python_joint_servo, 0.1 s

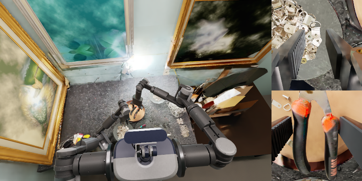R joints -17 103 12 -40 73 85 83, 495 11 67, -5 9 -99, -53 -85 -5, 56. L joints -111 -104 144 -104 -20 130 -103, 351 114 63, -12 -1 -99, 58 -81 -6, 26. Camera -100 41 1290, 55 -3 -84, -7 -100 -1
right.servo_j([-0.291, 1.789, 0.206, -0.706, 1.277, 1.486, 1.455])
right.gripper.move(0.056)
left.servo_j([-1.945, -1.819, 2.517, -1.811, -0.355, 2.264, -1.802])
left.gripper.move(0.026)

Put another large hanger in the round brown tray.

right.servo_j([-0.297, 1.789, 0.202, -0.706, 1.271, 1.476, 1.454])
right.gripper.move(0.051)
left.servo_j([-1.939, -1.817, 2.521, -1.809, -0.351, 2.257, -1.802])
left.gripper.move(0.021)
